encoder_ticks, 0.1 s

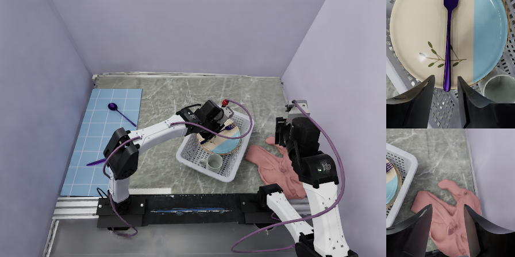R joints 10 40 67 -58 22 -4, 194 -336 317, 85 -23 -47, -13 -96 25, 45. L joints -55 108 92 -37 -2 3, 282 -77 152, 37 -47 -80, -82 -56 -5, 33. Camera -175 24 970, 50 -3 -86, -2 -100 2
2158,2497,2810,1390,2296,2003,45,1424,3280,3094,1633,2026,2081,33

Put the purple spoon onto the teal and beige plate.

2158,2497,2810,1390,2296,2003,46,1458,3212,3074,1567,2002,2043,34
